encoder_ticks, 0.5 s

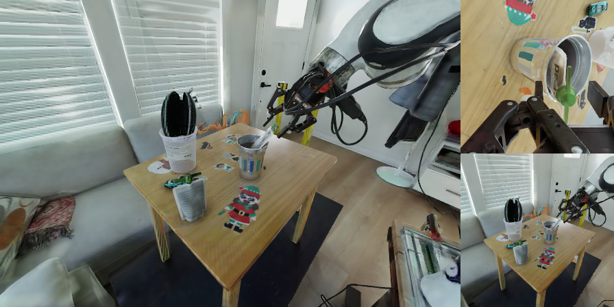R joints -4 -22 4 -137 30 144 45, 554 49 166, 51 29 -81, 74 35 58, 52. Camera 386 510 377, 48 -70 -53, -82 -57 1
2008,1802,2095,487,2394,3690,2561,52

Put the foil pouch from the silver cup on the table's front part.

2009,1797,2095,483,2395,3690,2561,49
